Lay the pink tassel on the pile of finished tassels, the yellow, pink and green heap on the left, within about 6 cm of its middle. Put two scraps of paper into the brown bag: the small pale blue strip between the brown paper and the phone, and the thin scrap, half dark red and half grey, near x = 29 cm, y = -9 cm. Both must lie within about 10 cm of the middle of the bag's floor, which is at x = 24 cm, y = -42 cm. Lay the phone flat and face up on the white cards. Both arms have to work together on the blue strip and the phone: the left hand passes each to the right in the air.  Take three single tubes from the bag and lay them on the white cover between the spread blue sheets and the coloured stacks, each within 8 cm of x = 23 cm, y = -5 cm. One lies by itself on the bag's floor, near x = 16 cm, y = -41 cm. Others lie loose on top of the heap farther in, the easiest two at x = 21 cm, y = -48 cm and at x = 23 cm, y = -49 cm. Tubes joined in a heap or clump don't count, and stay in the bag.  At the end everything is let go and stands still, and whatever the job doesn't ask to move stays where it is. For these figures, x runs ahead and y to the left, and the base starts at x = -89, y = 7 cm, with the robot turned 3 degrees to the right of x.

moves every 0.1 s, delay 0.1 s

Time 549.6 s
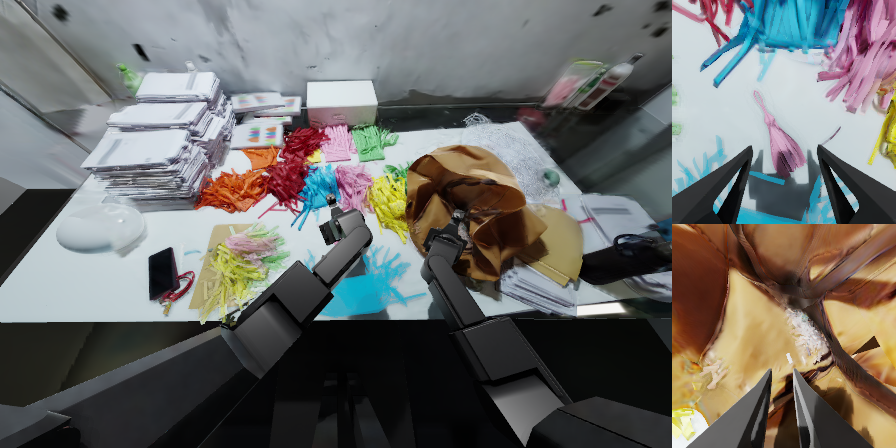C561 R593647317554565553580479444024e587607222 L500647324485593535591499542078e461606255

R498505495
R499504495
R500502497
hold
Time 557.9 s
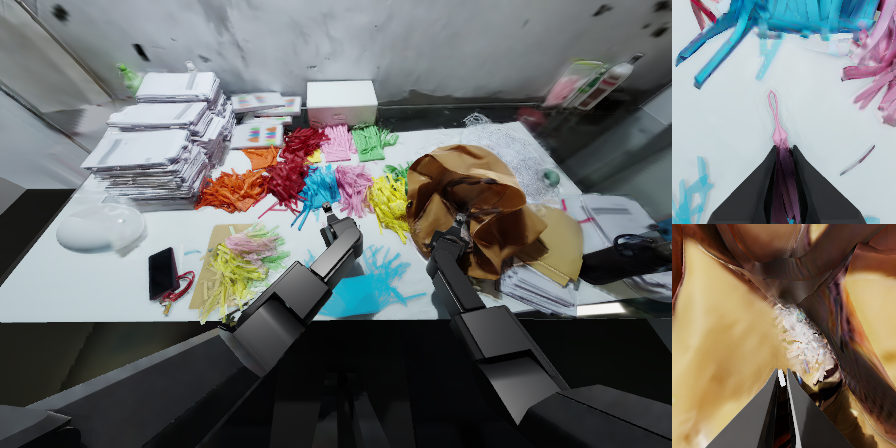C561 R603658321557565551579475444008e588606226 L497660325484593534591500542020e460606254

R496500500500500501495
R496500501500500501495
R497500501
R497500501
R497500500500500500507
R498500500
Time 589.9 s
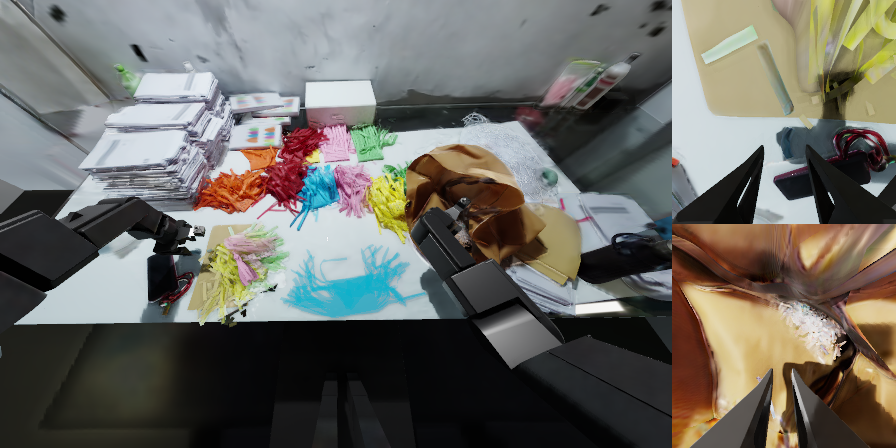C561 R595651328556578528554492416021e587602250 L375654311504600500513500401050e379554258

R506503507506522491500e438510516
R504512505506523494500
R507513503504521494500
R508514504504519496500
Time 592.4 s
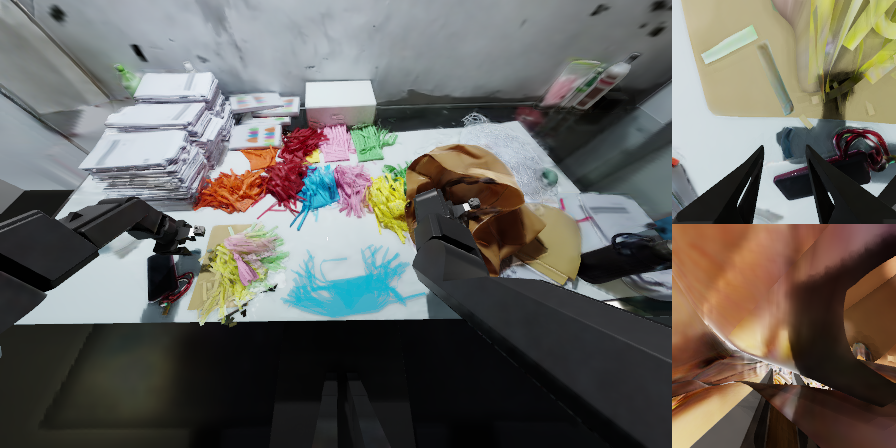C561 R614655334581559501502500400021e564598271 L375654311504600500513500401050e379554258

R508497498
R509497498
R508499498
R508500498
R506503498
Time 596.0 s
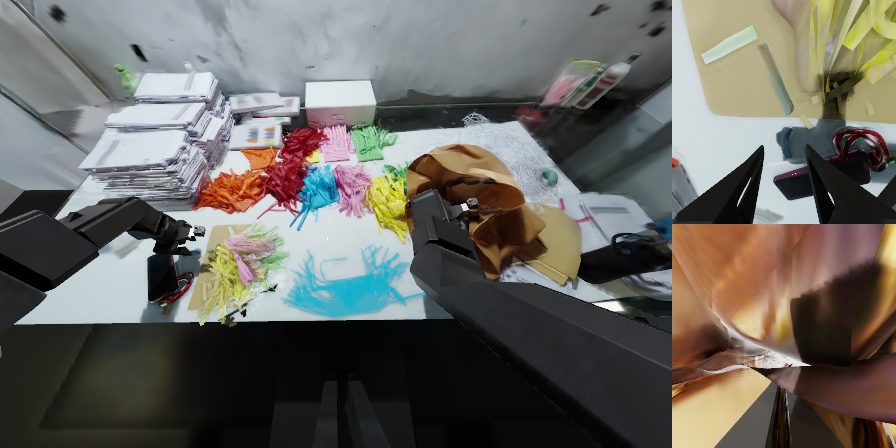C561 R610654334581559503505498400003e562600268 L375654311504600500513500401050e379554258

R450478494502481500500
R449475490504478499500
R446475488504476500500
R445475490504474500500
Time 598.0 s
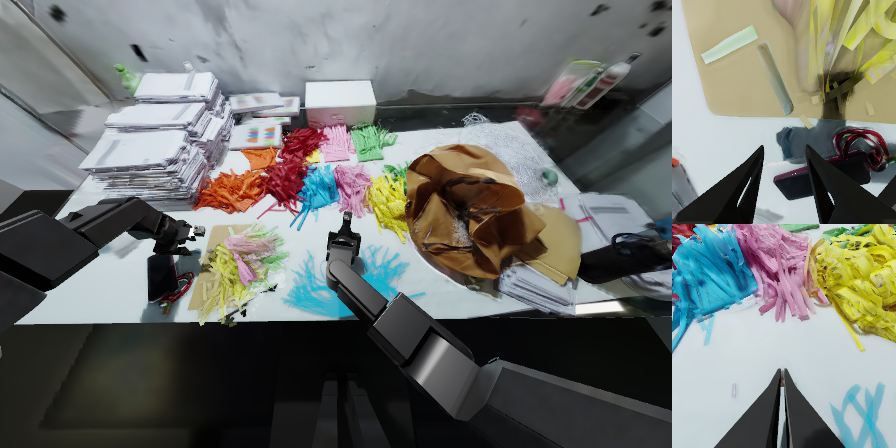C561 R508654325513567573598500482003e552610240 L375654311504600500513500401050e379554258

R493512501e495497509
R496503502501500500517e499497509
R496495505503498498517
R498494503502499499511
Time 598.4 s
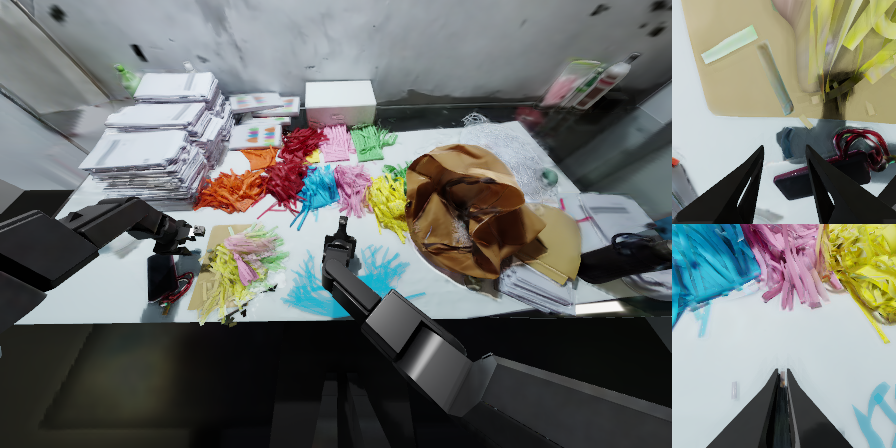C561 R505660325513569572598500482014e549610242 L375654311504600500513500401050e379555258

R498496502
R498495502
R498495503
R501482500
R504470498501501500500
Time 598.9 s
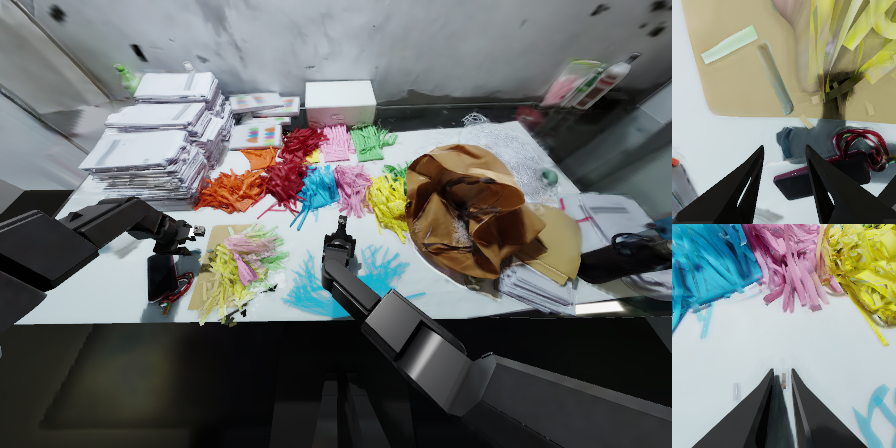C561 R505659325514568572598499482019e550610242 L375654311504600500513500401050e379555258

R522462499503506502500
R538464498503510502500
R553476499503514500500e529500497
R558489499502517500500e525500495
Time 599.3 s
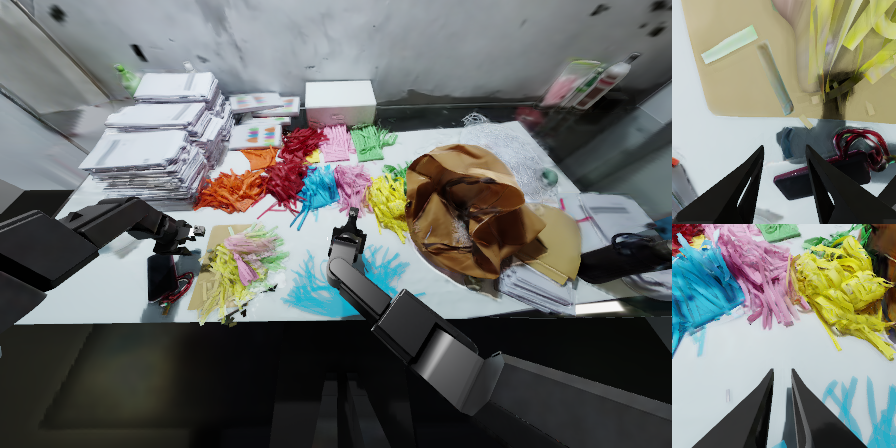C561 R516647325522567571596498471019e556610242 L375654311504600500513500401050e379555258

R559495499501518501500
R561495499501519501500
R562497497501519501500
R563498496501519500500
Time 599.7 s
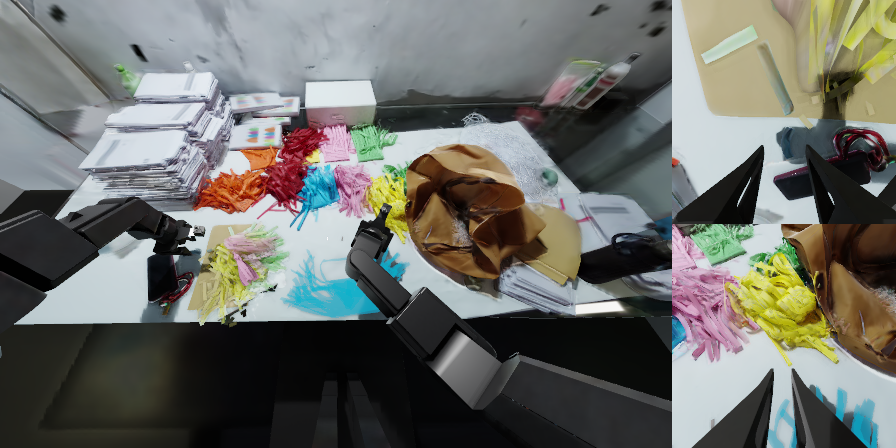C561 R539644325540565564585499448019e563610241 L375654311504600500513500401050e379555258

R564498496501520500500e506501486
R562498497501520500500e502501488
R561504497500524500500
R554507501501525499500
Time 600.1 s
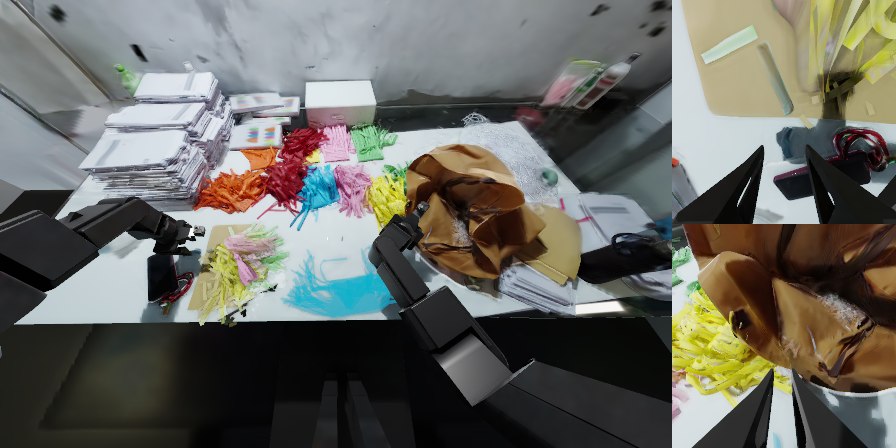C561 R566643325558563552567499426019e566610239 L375654311504600500513500401050e379555258

R550511507501526498500
R545512510501527498500e466495527
R540517507500527499500e463492533
R535522503499527501500
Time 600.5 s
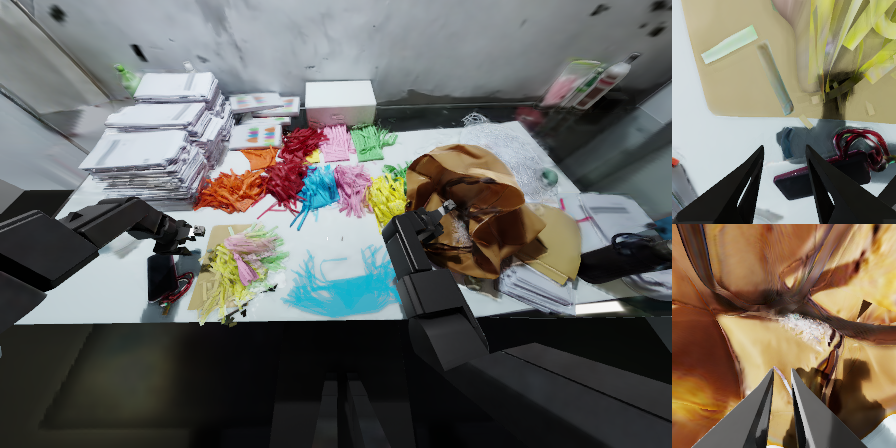C561 R588644328577556530536500407019e560608247 L375654311504600500513500401050e379555258

R531521500498523501500
R527520498498520502500
R517519496498514503500
R507518495497510504500
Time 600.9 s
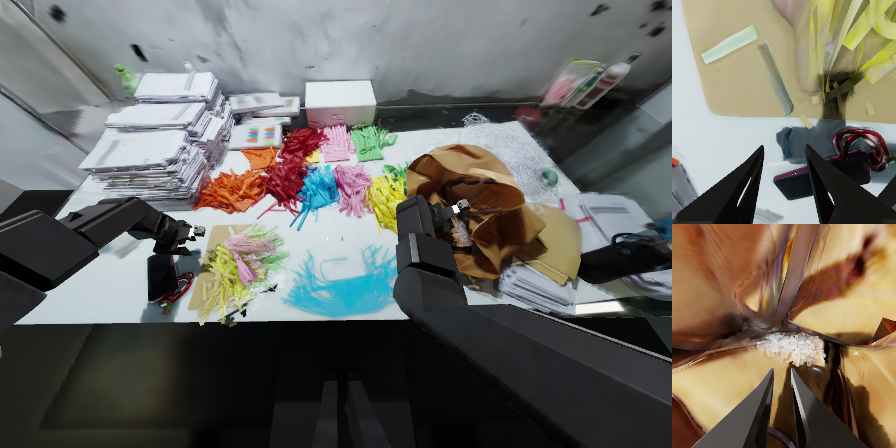C561 R603649330584554506505502400019e553603261 L375654311504600500513500401050e379555258

R502511495498505502500
R500507497499502503500
R499503498
R499502498
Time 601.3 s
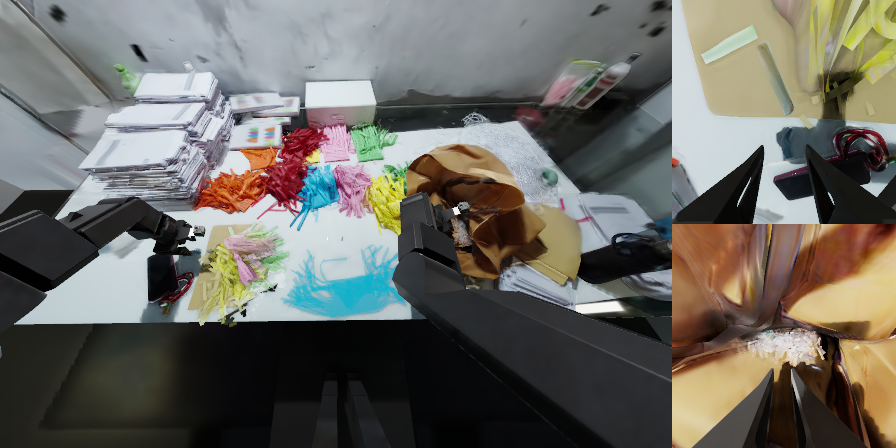C561 R604652329583556499499500400019e553601265 L375654311504600500513500401050e379555258

R500502498
R499502498
R500502498
hold
R510501499500503499500
R520502499500506499500
R527502499499507500500
R531498502500506498500
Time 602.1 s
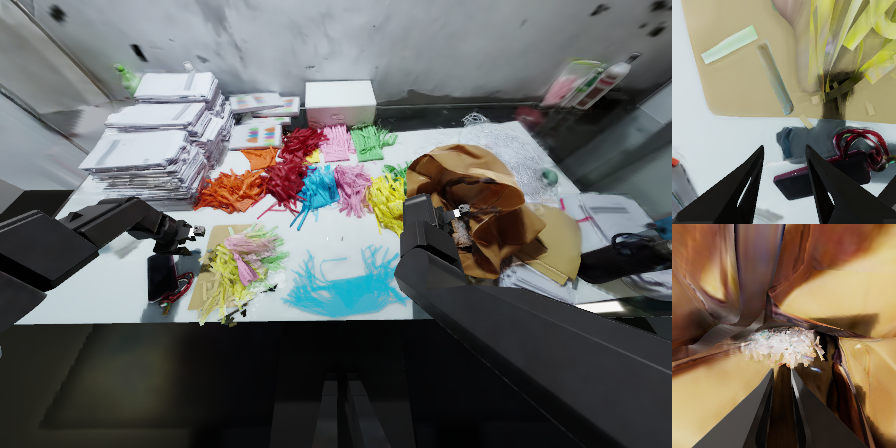C561 R607655328582556496495500400019e554600267 L375654311504600500513500401050e379555258

R524501500500503499500
R515507497
R508504498
R505502498
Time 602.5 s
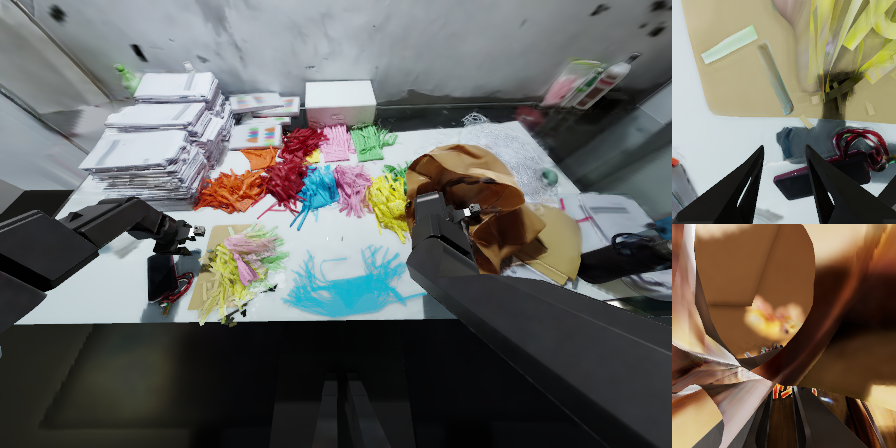C561 R615655329583555493492500400019e560598270 L375654311504600500513500401050e379555258

R504500498
R504499499
R505500499
R504502499
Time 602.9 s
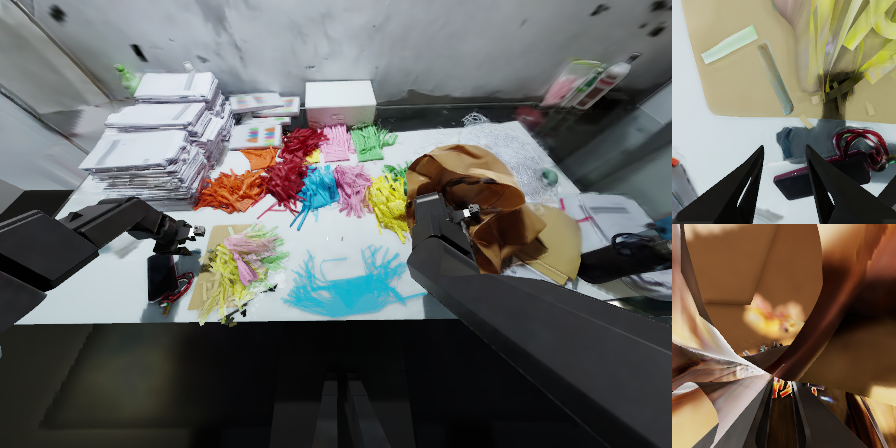C561 R615656328583555493492500400019e560598270 L375654311504600500513500401050e379555258

R503504499
R501505499
R502503498
R502501498
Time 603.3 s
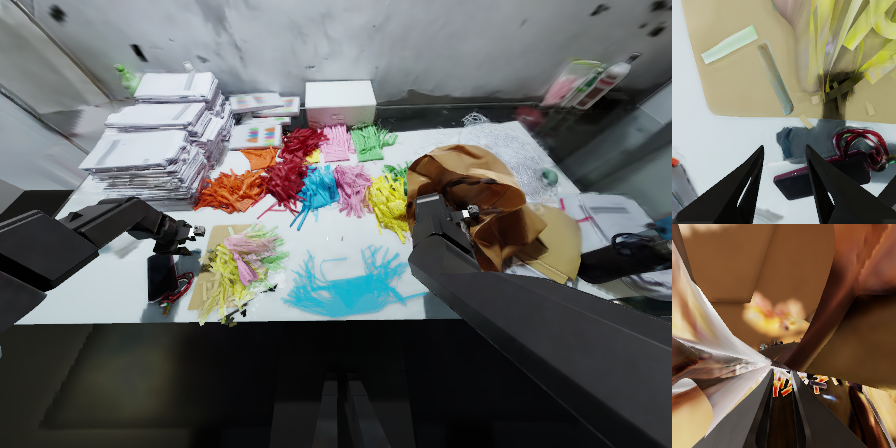C561 R615657329583555493491500400019e560598271 L375654311504600500513500401050e379555258

R502501498
R502501498
R502501498
R502501498
R502501499
R502500499
R501501498
hold
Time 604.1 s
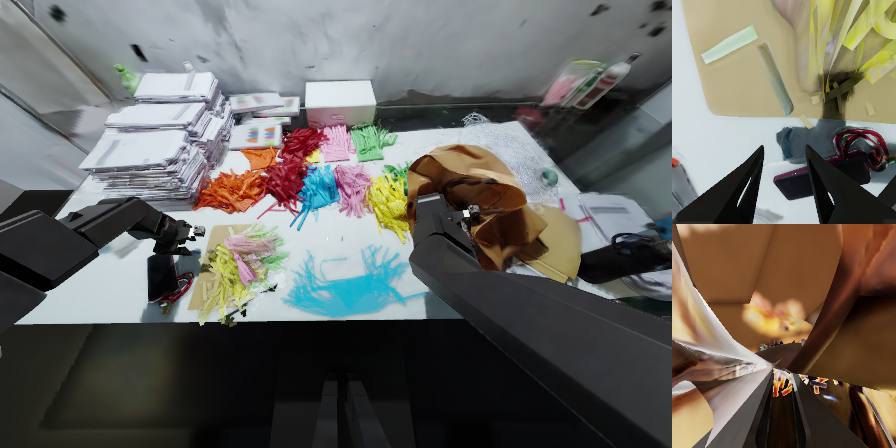C561 R615657329583555493491500400020e561598271 L375654311504600500513500401050e379555258

hold
R500499500500501500495
R500499500500501500495
R500501499499500500494
R500501500500500500494
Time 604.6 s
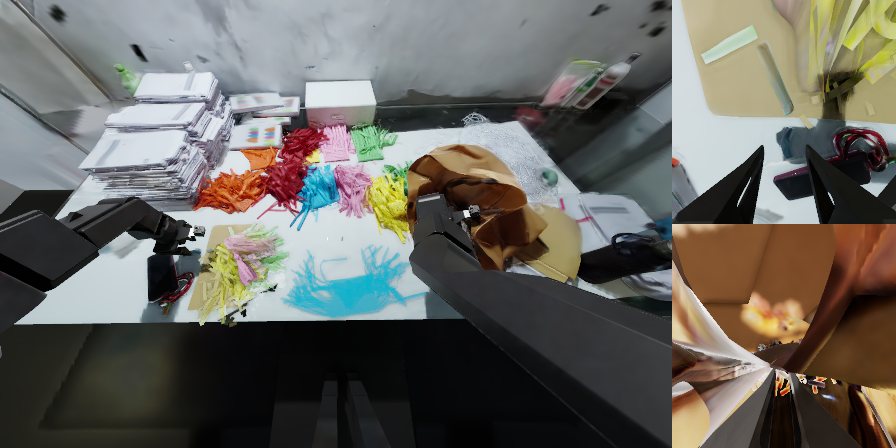C561 R615657328583555492490500400014e561598271 L375654311504600500513500401050e379555258

R499501500500500500495
R498501500500500500495
R498501500500500500495
R498501501500499501495
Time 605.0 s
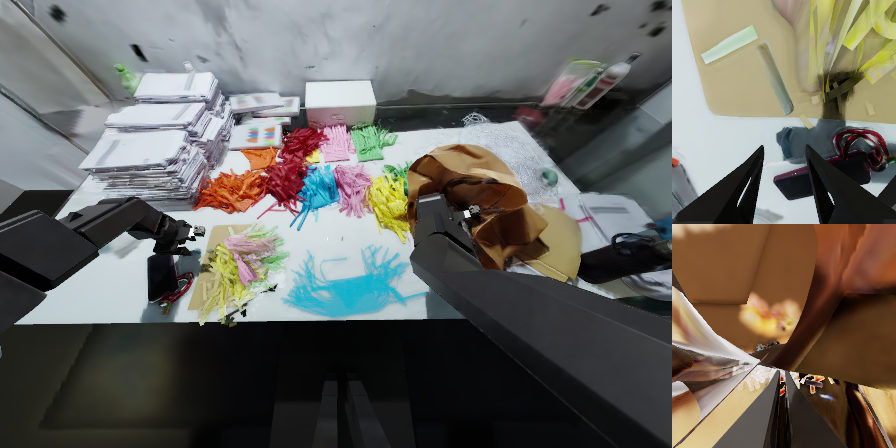C561 R616657328583554491490500400004e561598271 L375654311504600500513500401050e379555258

R498501501
R498500502
R497499501
R497499501500500500507
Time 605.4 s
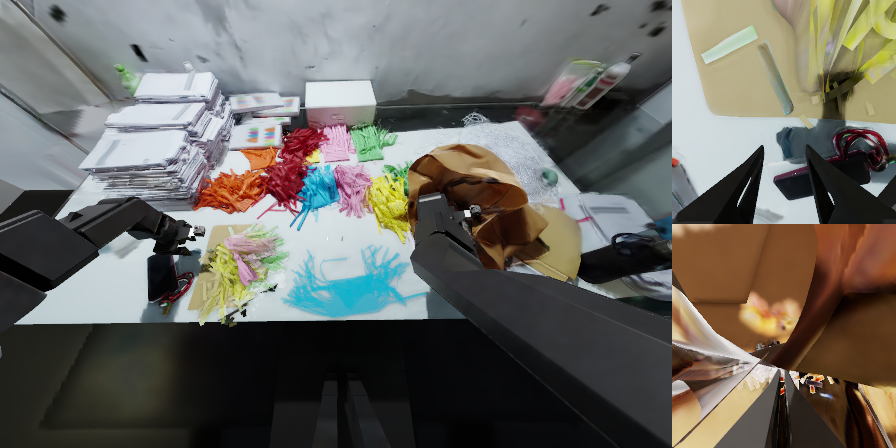C561 R616657328583555492490500400004e561597271 L375654311504600500513500401050e379555258

R497499501
R497499501
R497500501
hold
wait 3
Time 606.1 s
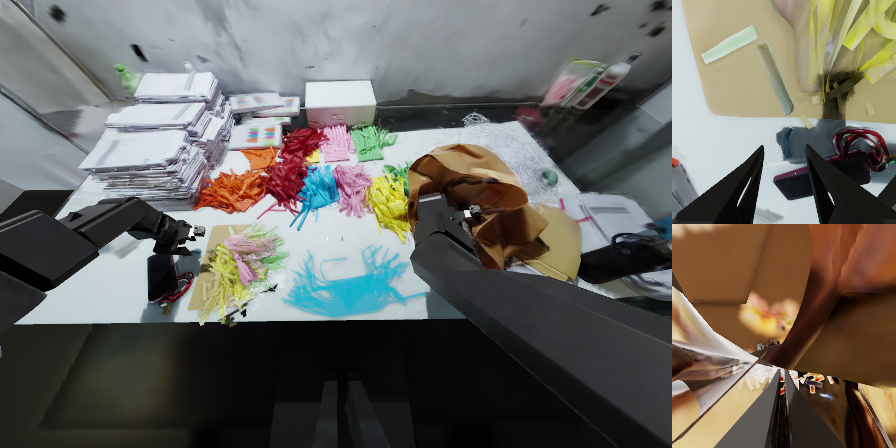C561 R616657328583555492490500400004e561597271 L375654311504600500513500401050e379555258

L500502500
L500505499
L499505498500499500500
L498507497
L500509497499498500500
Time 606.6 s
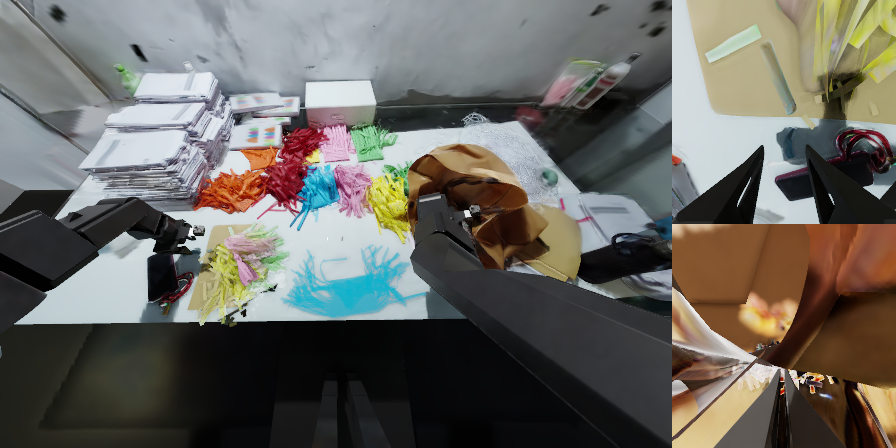C561 R616657328583555491490500401004e561597271 L375654311504600502513501401050e379555258

L500510496
L501510495
L500511494498498501500
L499510493
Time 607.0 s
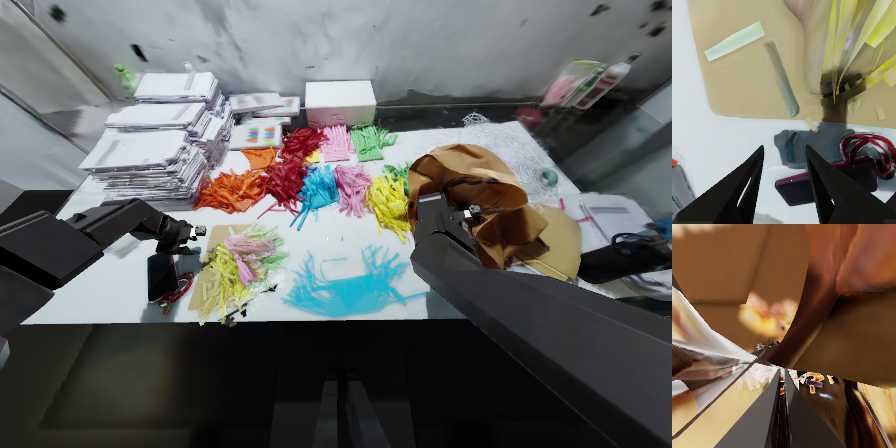C561 R616657328583555491490500401004e561597272 L374656312504600502515501401050e380556259

L501510494
L501510495499498499500
L500509494
L500508494
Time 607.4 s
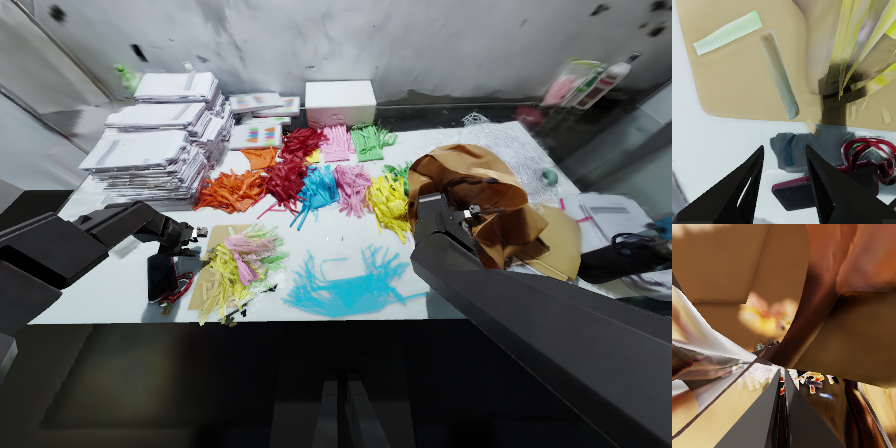C561 R616657328583555491490500401004e561597272 L374658311504600502517501401050e381557259

L501505496
L501504497
L501504497
L501505497
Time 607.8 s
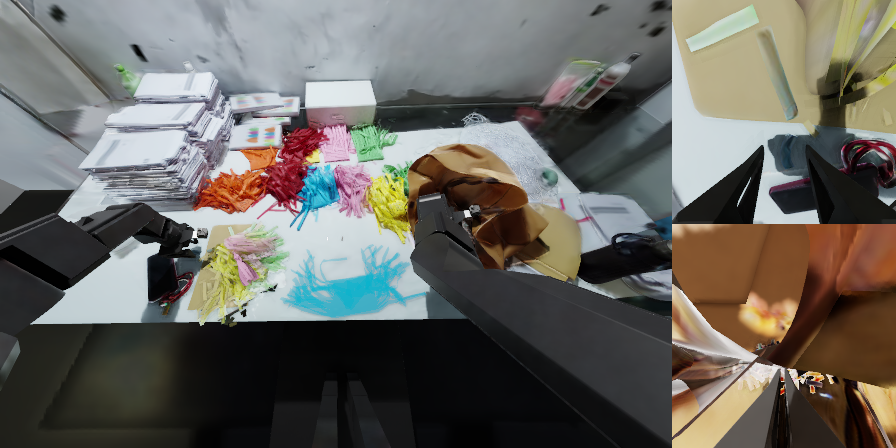C561 R616657328583555491490500401004e561597272 L374659310504600501518500402050e381558259

L500506497
L500506497
L499505497
L500505498
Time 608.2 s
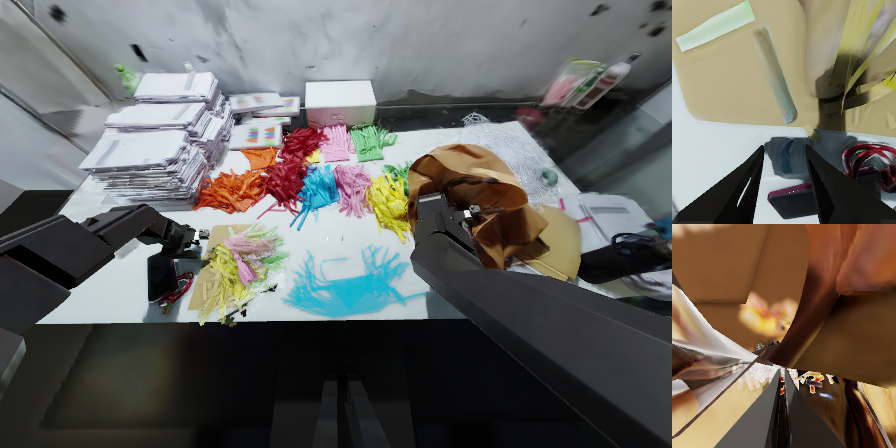C561 R616657328583555491490500401004e561597272 L375661310504600501518500402050e382559260

L499505498
L500505498
L500505499
L500500500
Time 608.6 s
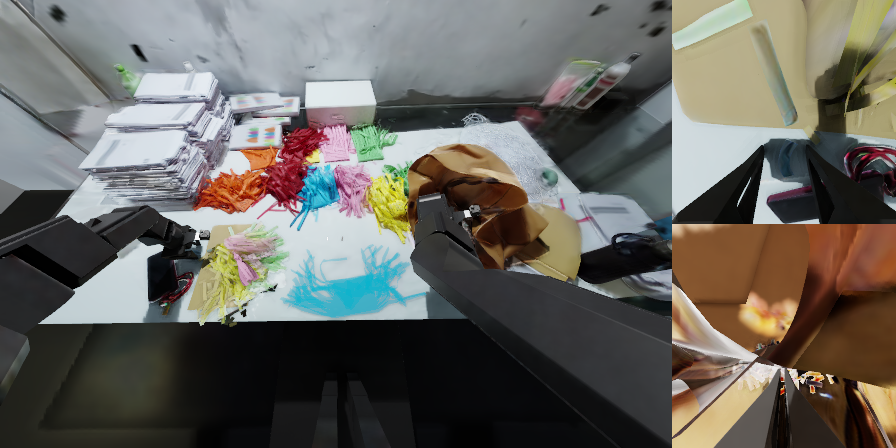C561 R616657328583555491490500401004e561597272 L374662310505600501518500402050e382559261

L500500500500500500500
L500499500
hold
L500500500
L500502500
L500502500500500500495
L500501499500500500495
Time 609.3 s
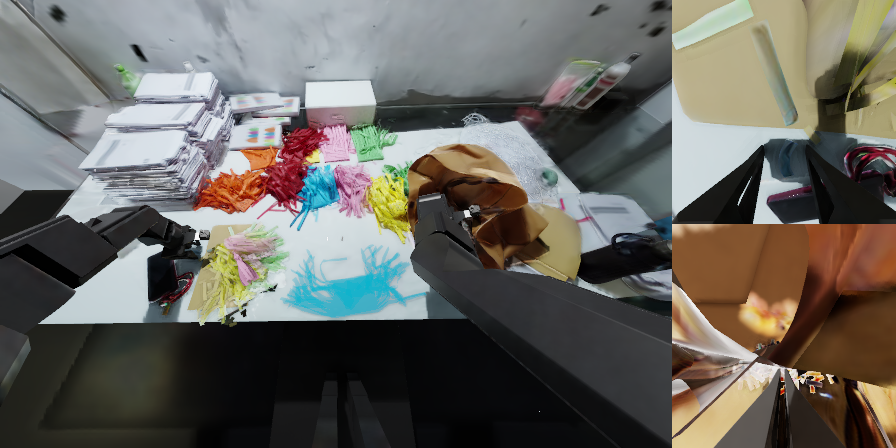C561 R616657328583555491490500401004e561597272 L374662310505600501518500402049e382559261

L500501499500500500494
L501501499500500500494
L500501499500500500494
L501501499500500500494
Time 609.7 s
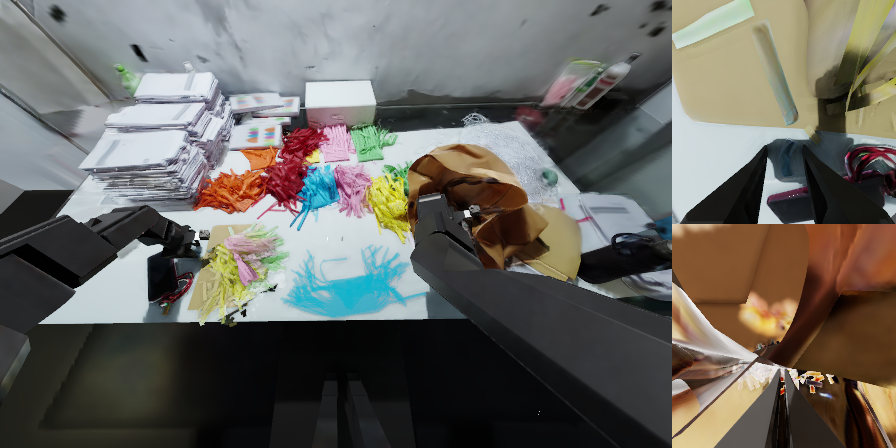C561 R616657328583555491490500401004e561597272 L374662310505600501518500402041e382559261

L501501499500500500494
L501501499500500500494
L501501499500500500494
L501501499500500500494
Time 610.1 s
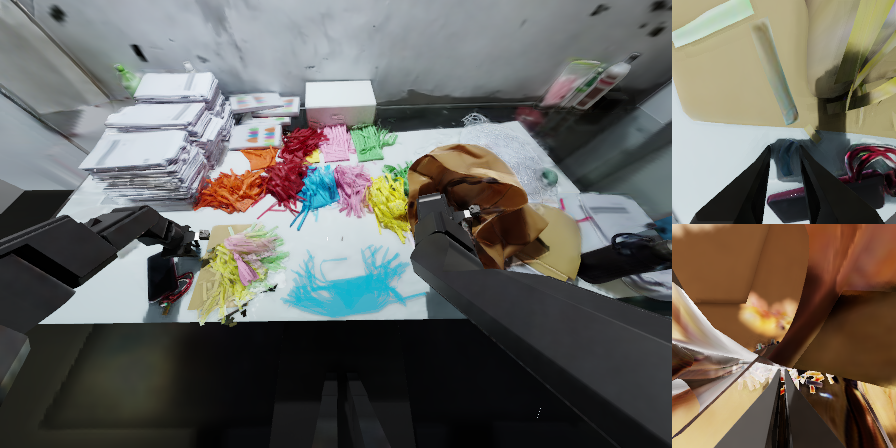C561 R616657328583555491490500401004e561597272 L374662310505600501518500402033e382559261

L501501499500500500494
L501501500500500500494
L502501500500500499494
L502501500500500499494
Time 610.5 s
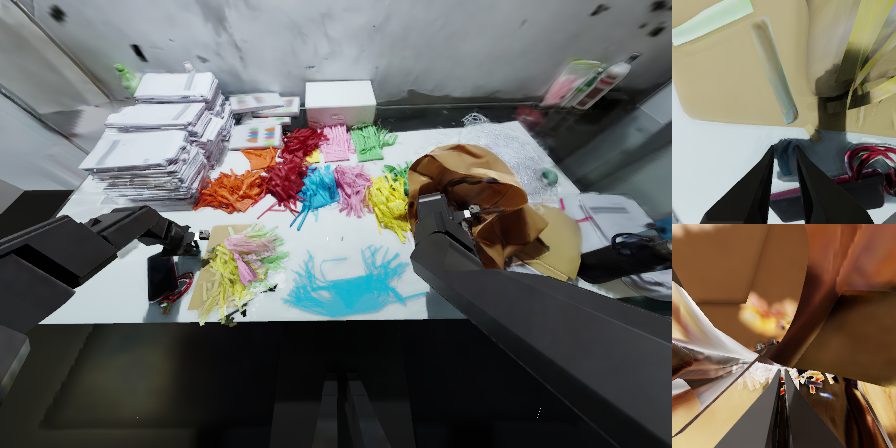C561 R616657328583555491490500401003e561597272 L374662310504600501518500402025e382559261

L502501500500500500494
L502501500500500500494
L502501500500501500494
L502501500500501499495
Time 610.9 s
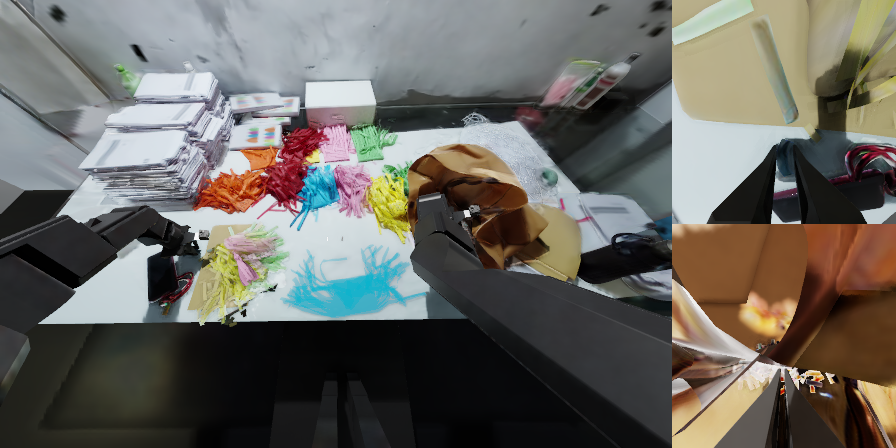C561 R616657328583555491490500400003e561597272 L374662310504600501518500402020e382559261

L503501500500500499495
L502501500500500500507
L502501500
L502501500
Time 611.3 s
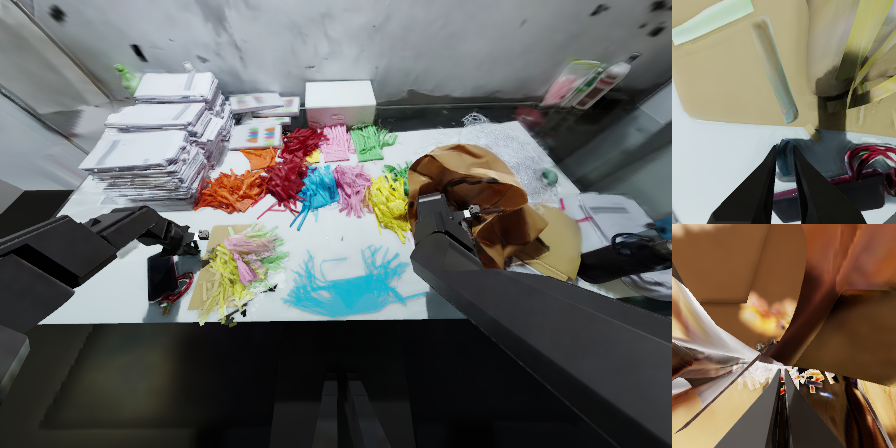C561 R616657328583555492490500400003e561597272 L374662310505600501518500402020e382559261

L502501500
L502501500
L503501500
L502501500
L503501500
L502501500
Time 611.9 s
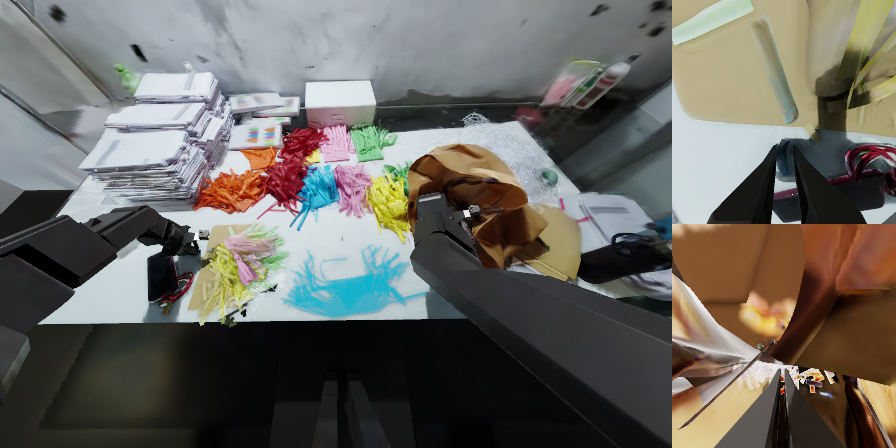C561 R616657328583555492490500400003e560598271 L374662310504600501518500402020e382559261

R493494501500499500500 L502501500
R484489502500497500500 L502501500
R471484504501493498500 L502501500
R470480502501490496500 L503501500
R470476499502484496500 L502501500
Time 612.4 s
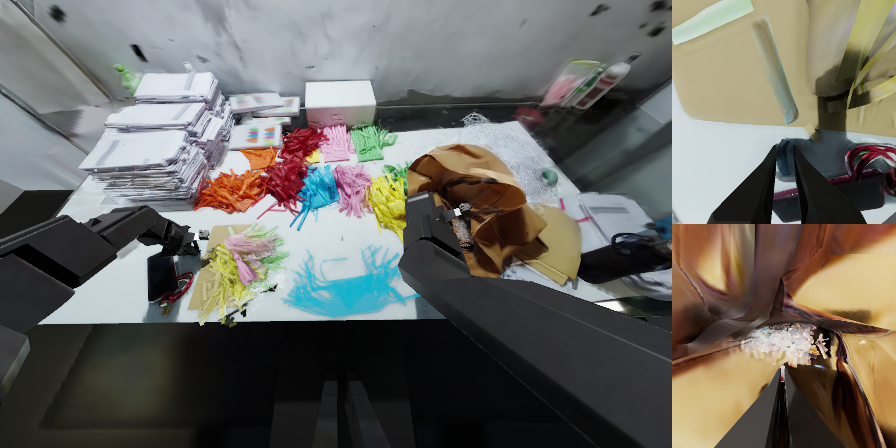C561 R604656329581559496497497400003e555600267 L374662310504600501518500402020e382559261

R468471498503479497500 L502501500
R465471493504475497500 L502502500
R464470494505473498500 L502501500
R464469497505472497500 L503501500
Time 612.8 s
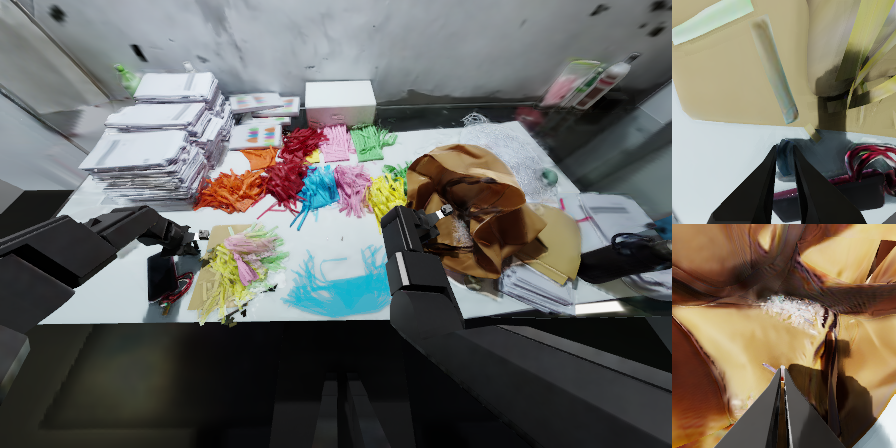C561 R585652326575564519527496404003e552607251 L374662310504600501518500402020e382559261

R469469498505472496500 L502501500
R462476500505472498500 L502501500
R455482500504472499500 L502501500
R450488500502473499500 L505488501500496500500
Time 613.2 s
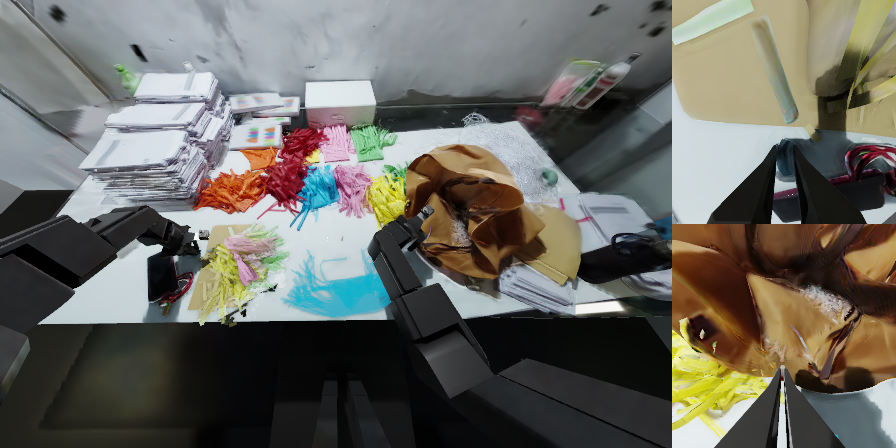C561 R565647324560565546562498421003e559611238 L374662310504600501518500402020e382559260

R450492503503474498500 L507475502499491500500
R452495503502475498500 L516463509501484498500
R451497501501475499500 L516455517503477500500
R451497502502475498500 L523466520503476500500
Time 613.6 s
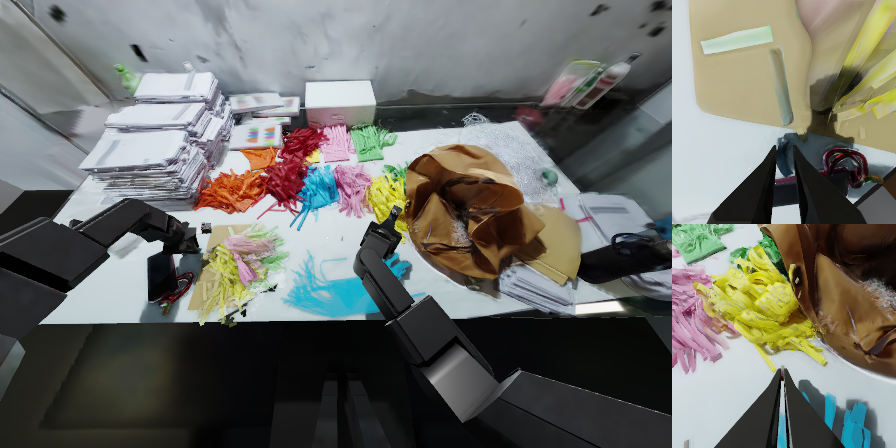C561 R541647325538567564586500449003e560611234 L379654310503600497538496408020e381560256

R452499501502475499500 L531478520502476499500
R460507501501480498500 L538486521502477498500
R470512502501486498500 L545488522502478498500
R482521503501493498500 L542486521502478499500
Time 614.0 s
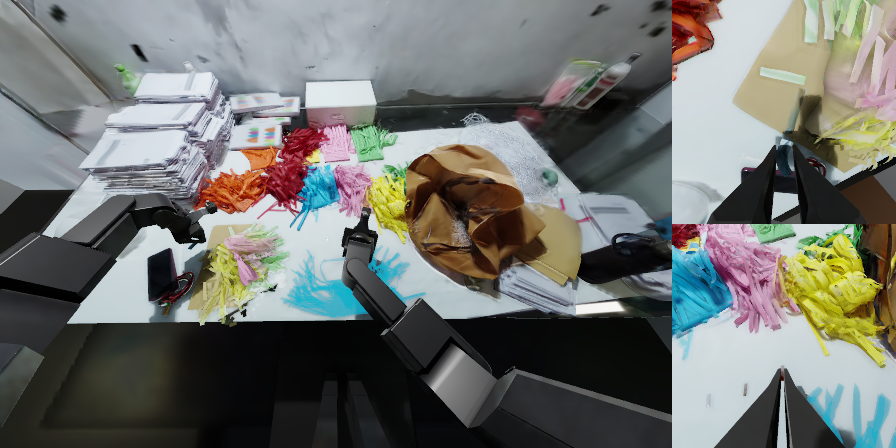C561 R520650324516568571597501478003e559611235 L388647316501600496571497430020e382567249

R486520506502497498500 L541484522502478499500
R492516505 L542483523503477498500
R501511505e500498510 L543483524503477498500
R507504506502500498517e508498511 L543484521503478498500e515512512
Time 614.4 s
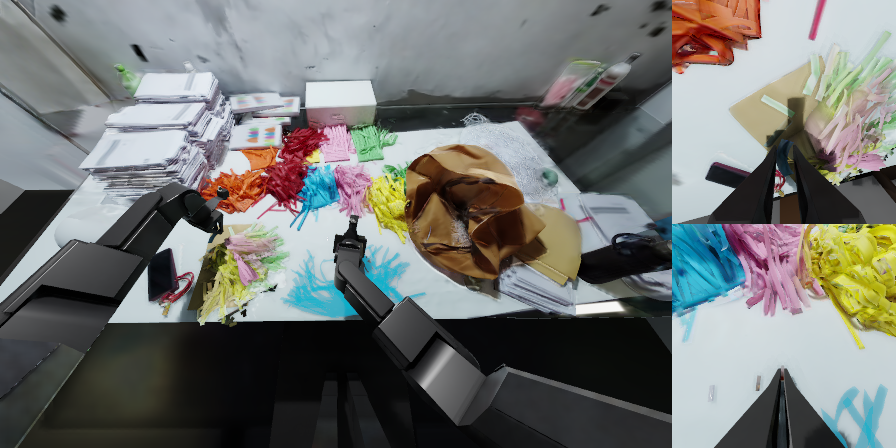C561 R513659324512569571598501482003e554611236 L402644322500600495593498462020e388576249

R507496508504499497517 L542484521503477499500e515508516
R509495506503499497511 L540484520502479501500
R511497504502499497500 L544483526503479500500
R510496504503499497500 L550486523503479498500
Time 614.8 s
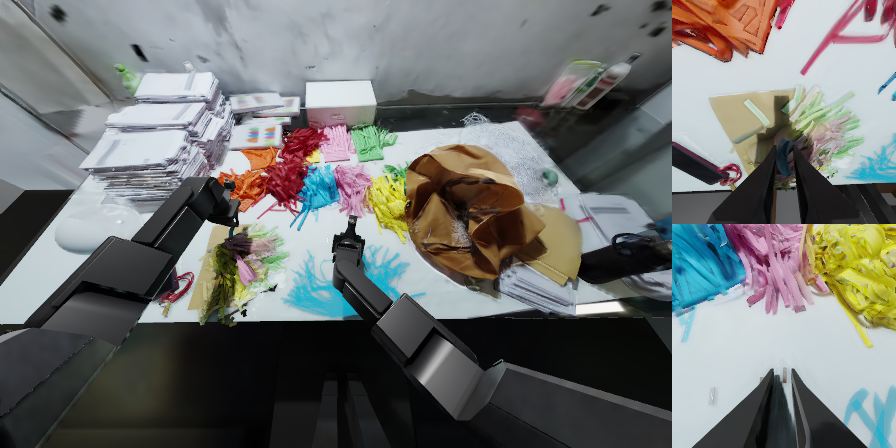C561 R512660325512569571598502482019e554611238 L416641327502600493600498501020e396582254

R511496505503500497500 L545487521502478500500
R506484502502500498500e514498509 L542489518502478501500
R499471501e514497511 L545491518502479501500
R481456502506491501505 L542493515501483500500e523497530
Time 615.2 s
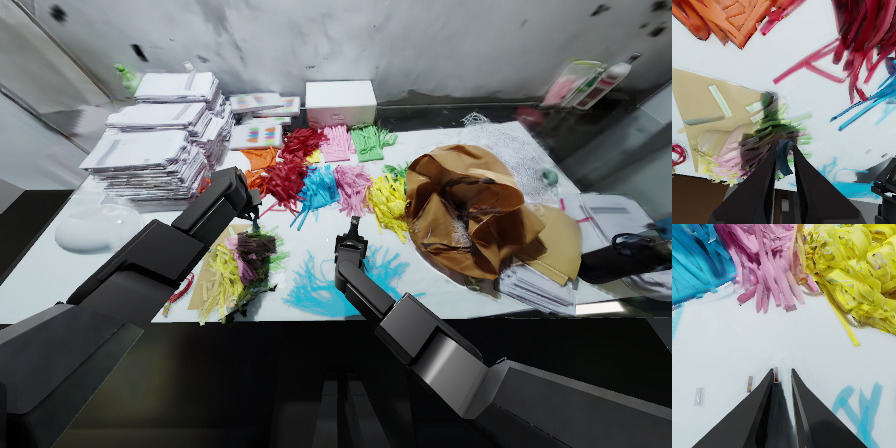C561 R515658324515569570598498481019e557610240 L433640332503600494592499538020e404583265

R467451500508485503505 L534494514501486500500e521495527
R457464497508479504511 L520494512501488501500
R456477498509477503508 L514497509500491501500
R458487498508476502512 L507497507501495501500
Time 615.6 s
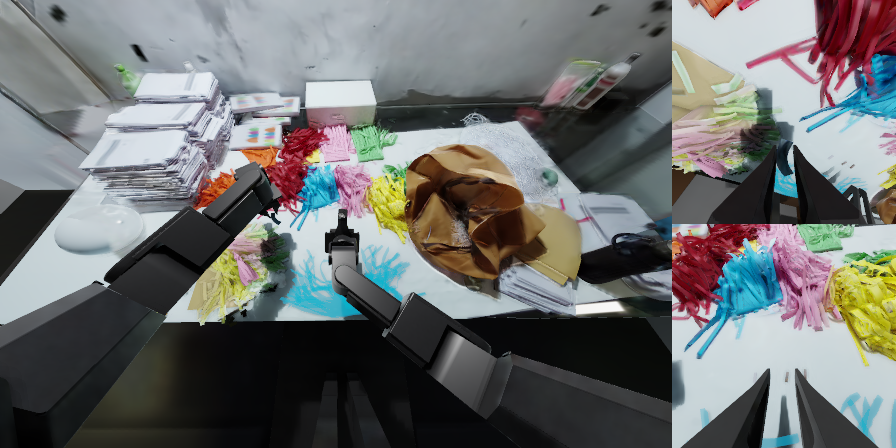C561 R501645323496563578600501504029e561610243 L446640334505600494582500557020e413583273

R458489497508476502508 L501495507e496488510
R459488498509476502512 L495494507e490483510
R458489498508476502508 L490491508502502503500
R457493497507479501511 L489491507
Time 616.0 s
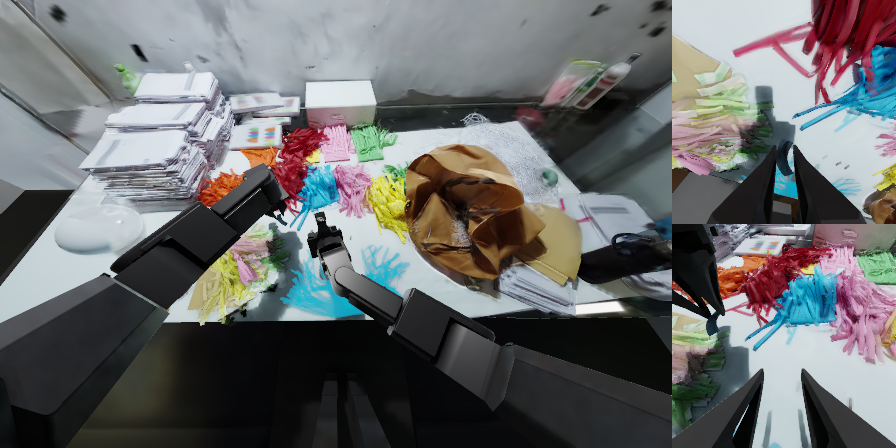C561 R482640322465553577592503539044e564608248 L450641334505600493581500559020e414581277

R457497498506482500507 L492493505
R458500496503489500505 L494494505e491486507
R457497496501494501500 L496495505e490483509
R461496494500497501500 L496493504
